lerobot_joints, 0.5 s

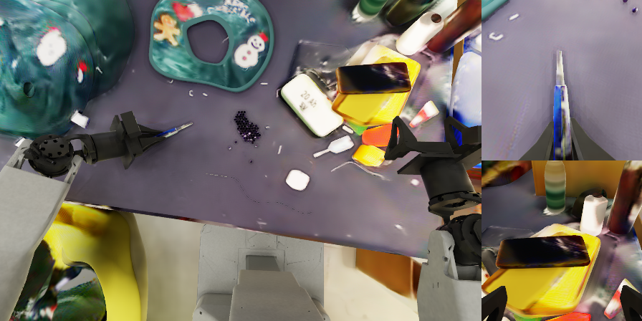R joints 31 -5 -3 126 -5 -26 0, 444 -257 141, 93 -1 -36, 0 -100 0, 89. L joints -16 44 -6 -99 8 10 52, 438 276 14, 33 -69 -64, -91 -42 -1, 14. Camera 313 63 583, 12 3 -99, 2 -100 -3
{"right_j1.pos": 31.1, "right_j2.pos": -4.6, "right_j3.pos": -3.3, "right_j4.pos": 125.8, "right_j5.pos": -5.2, "right_j6.pos": -25.5, "right_j7.pos": 0.4, "right_grip.pos": 99, "left_j1.pos": -16.5, "left_j2.pos": 43.7, "left_j3.pos": -6.1, "left_j4.pos": -98.8, "left_j5.pos": 8.3, "left_j6.pos": 10.3, "left_j7.pos": 52.0, "left_grip.pos": 15}

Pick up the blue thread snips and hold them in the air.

{"right_j1.pos": 31.1, "right_j2.pos": -4.6, "right_j3.pos": -3.3, "right_j4.pos": 125.8, "right_j5.pos": -5.2, "right_j6.pos": -25.5, "right_j7.pos": 0.4, "right_grip.pos": 99, "left_j1.pos": -18.1, "left_j2.pos": 46.6, "left_j3.pos": -1.3, "left_j4.pos": -103.6, "left_j5.pos": 11.3, "left_j6.pos": 14.2, "left_j7.pos": 54.6, "left_grip.pos": 0}
